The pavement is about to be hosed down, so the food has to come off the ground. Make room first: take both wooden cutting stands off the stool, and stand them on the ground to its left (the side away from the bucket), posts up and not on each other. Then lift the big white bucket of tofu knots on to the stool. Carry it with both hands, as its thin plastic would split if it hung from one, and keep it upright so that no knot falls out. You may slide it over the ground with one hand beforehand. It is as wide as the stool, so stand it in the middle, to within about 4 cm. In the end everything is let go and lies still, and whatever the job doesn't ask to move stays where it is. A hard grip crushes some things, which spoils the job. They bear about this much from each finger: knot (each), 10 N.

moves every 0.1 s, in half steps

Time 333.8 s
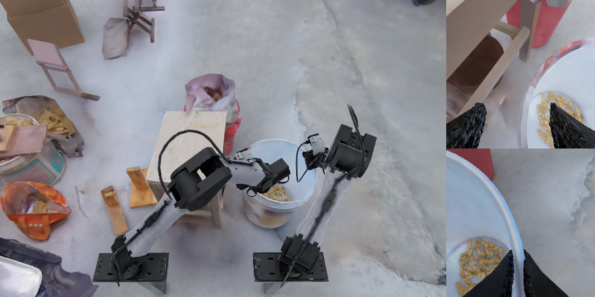C555 R588743409470566569593504537009 L518726381472571565589495545056

R499502494 L512570502
R497504494 L512584502
R497502494 L508586499
R499502494 L508574501
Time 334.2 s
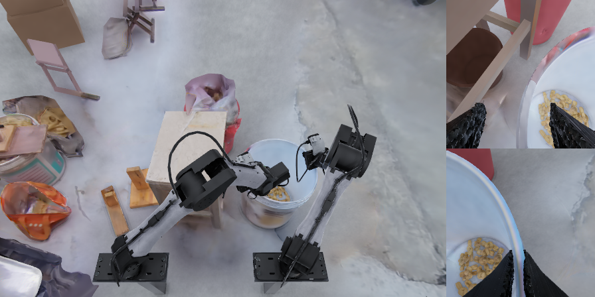C555 R588743409470566569593504538009 L518733382471571564589497545056

R499502494 L510554503
R499502494 L512548502
R497502496 L510550501
R497502496 L508556499
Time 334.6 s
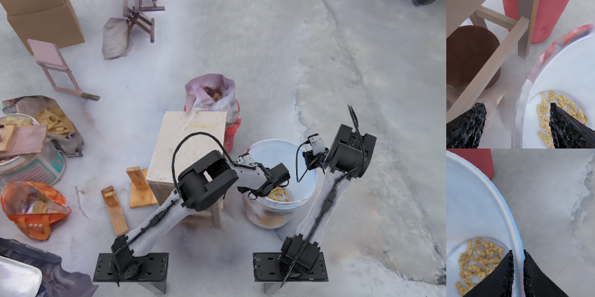C555 R588743409470566568593503538009 L519735382472571565589495545056

R497502496 L506556497
R497502496 L504556497
R497502496 L506554497
R497502496 L506550497
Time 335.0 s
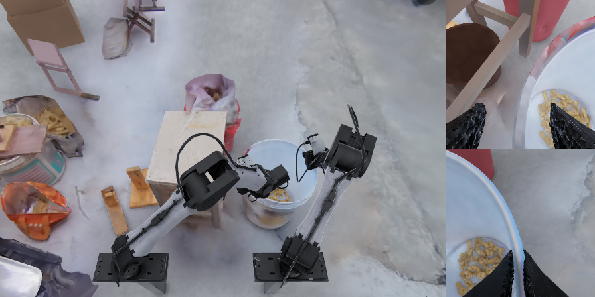C555 R588743409470566568593503538009 L519738382471571565589496545056

R497502496 L506546497
R497502496 L506542497
R497502496 L506540497
R497502496 L504540497
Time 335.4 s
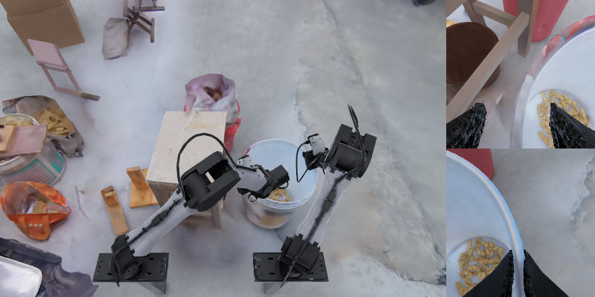C555 R588743409470566568593503538009 L519738382472571565589495545056

R497502496 L503542496
R497502496 L499536496
R497502496 L501520496
L506504499
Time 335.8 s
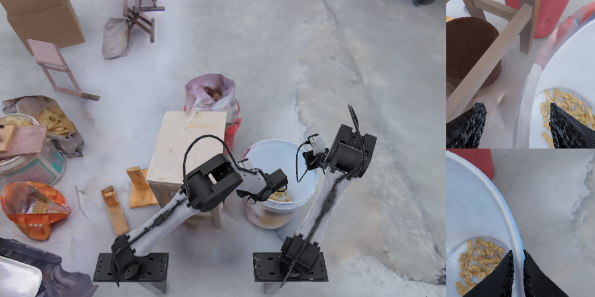C555 R588743409470566568593504537009 L519744382471571564589497545056

L504500499
hold
hold
hold
hold
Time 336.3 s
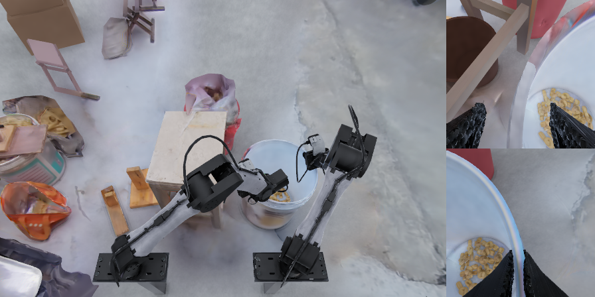C555 R588743409470567568593504537009 L520744382472571565590495544056

R498500502 L498500500500498500460
R501500504 L498500500500498500460
R501500504 L498500500500500500463
R501498504 L492504497498500502483
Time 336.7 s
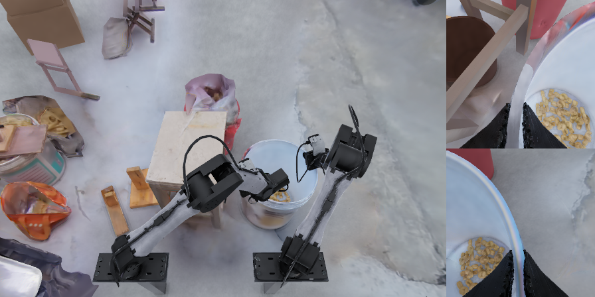C555 R588743408470567568593504537009 L520743382472571565589494545012

R499500506 L492504497499500504489
R499500506 L494504497498500502489
R501498506 L494504499500500502489
R499498506 L494504499
R499498506 L494504499
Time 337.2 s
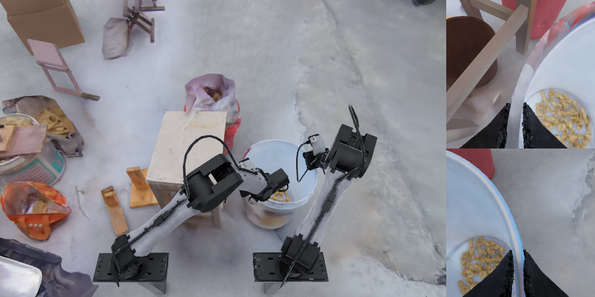C555 R588743408470567567593505537009 L520743382472570565589494545012

R501498506 L494504499
R501498506 L494504499
R501498506 L494504499
R499492504 L496492499500500500490
R498484502 L496478501498502498490
R500466500 L496460499
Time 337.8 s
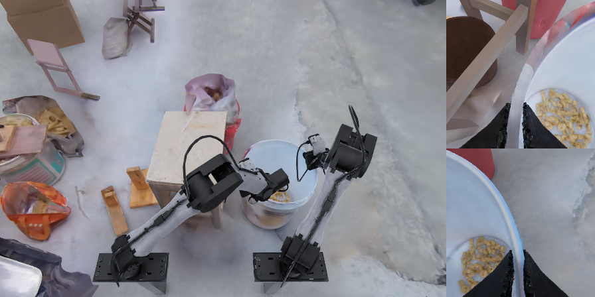C555 R588743408469568567593505537009 L520743382472570565589494545012

R502450500 L496444499
R498414484504506499492 L491406491500504498490
R497378474508508499492 L486370488501506496490
R498386486512506500492 L489374495505506495490
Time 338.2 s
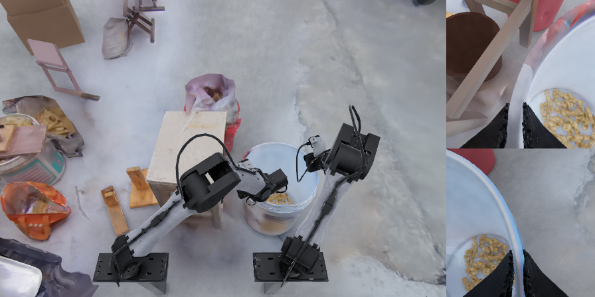C555 R588740402472573563594506534009 L519741378474574562591497542012

R500402512519502504492 L496388515512502496490
R501424534525498503492 L499416526518498498490
R501438540525498503492 L497430527518496498490
R501438540527498503492 L500430528518496498490
R501438540527498503492 L500430528518496498490
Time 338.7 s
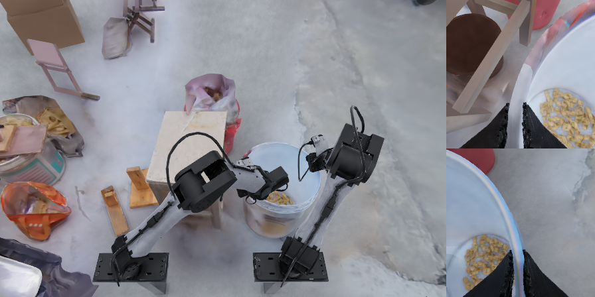C555 R588735399474575561595508532009 L519735376475576560592498540012

R501438540527498503492 L500430528518496498490
R501442536525498503492 L499434526518496498490
R502454534520498501492 L501446522516496496490
R504472528516498500492 L502466516511496494490
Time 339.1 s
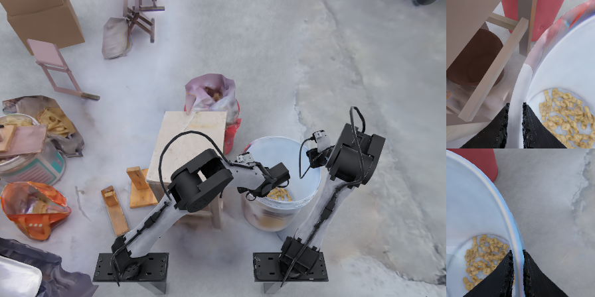C555 R587729401471570565594509532009 L518728379474572565592498539011

R507488521512498496492 L503486510505498493490
R508494517509498493492 L507498505503498492490
R510498515507500493492 L506502503501498492490
R510498513507500493492 L506502503501498492490
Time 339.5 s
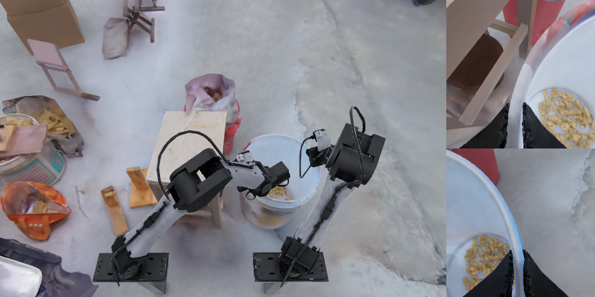C555 R587728402470569567594509532009 L518727379473570566592498539011

R510498513507500493492 L506502501501498492490
R510500511505500493492 L506502501499498492490
R509500509505500493492 L506500499499498494490
R509502507503500496492 L506500499497498494490
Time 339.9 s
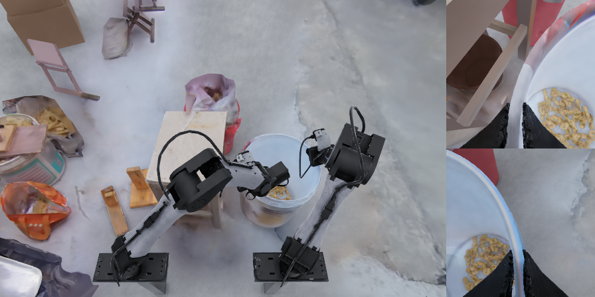C555 R587728403471568567594508533009 L518727380474570566592497540011

R509502507503500496492 L506500499
R509502507503500496492 L506500497
R509502507503500496492 L506500497
R507502505 L506500497
R507502505 L506500497
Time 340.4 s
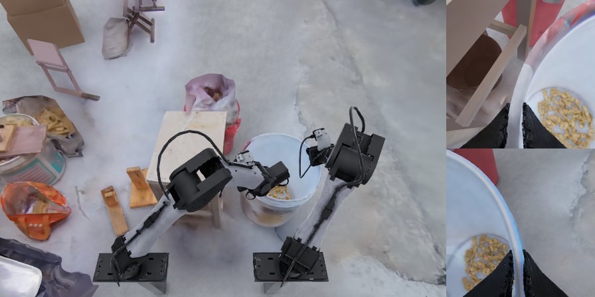C555 R587728403471568568594508533009 L518727380474570566592496540011

R505502505 L506500497
R504504503 L506500497
R504504503 L506500497
R504502501 L506500497
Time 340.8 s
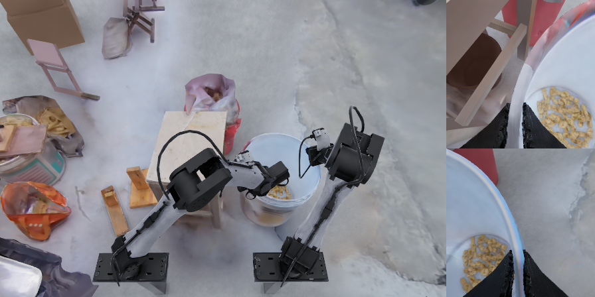C555 R587728403471567568594506534009 L518727380474571566591495540011

R504500501 L506498497
L506498499
L506498499
L504498499
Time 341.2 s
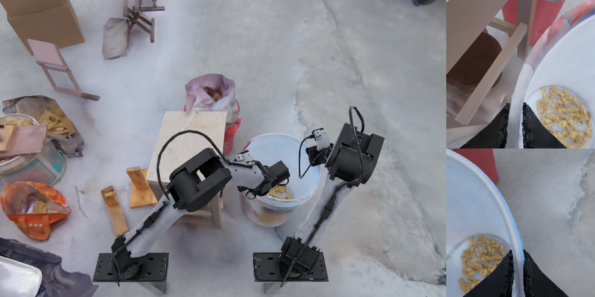C555 R587728404471567568594506534009 L518727380474571566591495541011

hold
hold
R500474486 L499472496500506500490
R498448472496504503492 L495444493500512502490
R496404452496510503492 L488404485500516502490
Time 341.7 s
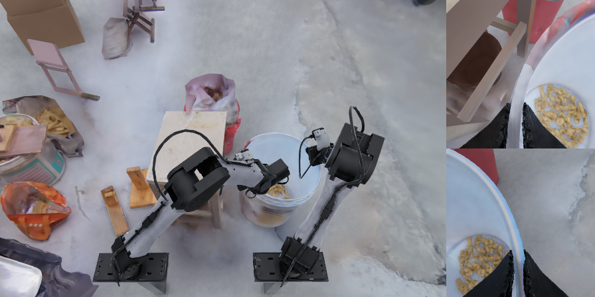C555 R587726403471567568594506535009 L518723379476573564592495540011

R493366432496516503492 L481372478504520503490
R493346420494518503492 L478356475505522507490
R491352414492520503492 L476362473505520509490
R488370409489520506492 L473376467502520514490
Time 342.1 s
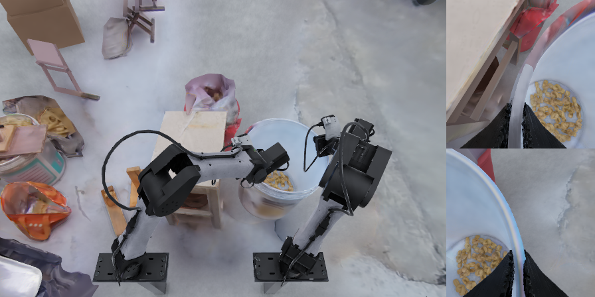C555 R586699397476563574596502529009 L516698377485572568594489533011

R483388403485518506492 L471386462500518516490
R481396402481518507492 L470390460498518516490
R483392401481520509492 L471386462498518518490
R485382403481520509492 L476376469500520518490
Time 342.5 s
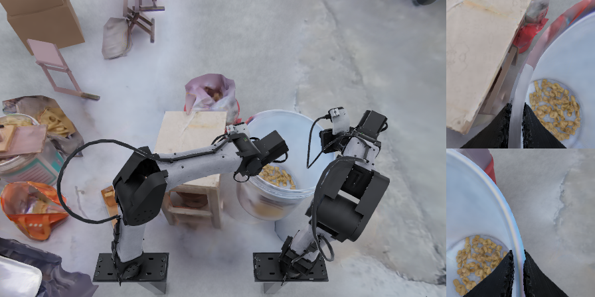C555 R584682388480564574597503524009 L513680372489573567595489528011

R490368409485522506492 L480368474502520518490
R492364406487524506492 L481366480506522517490
R489368401487528508492 L482370484507524519490
R486378395485530508492 L480376487505528520490
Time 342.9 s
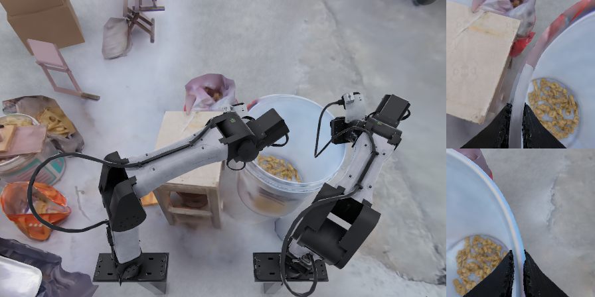C555 R583658380485563577599502517009 L511657368496573569597487520011

R484384391483534510492 L479380491503532522490
R475388390483538510492 L475384497503534522490
R467392389483540512492 L472386504505538522490
R442402401483542512492 L454394520505540522490
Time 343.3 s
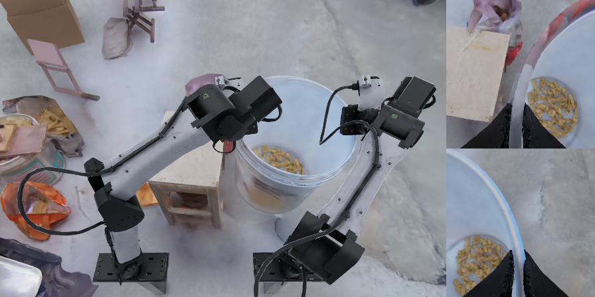C555 R581632368497562579600501503009 L508632366508572569599485504011

R424412413482544515492 L440404536505540524490
R414448443482538515492 L428438548503532524490
R414480463482532515492 L426468554505526524490
R426506475482530515492 L439494560505522524491
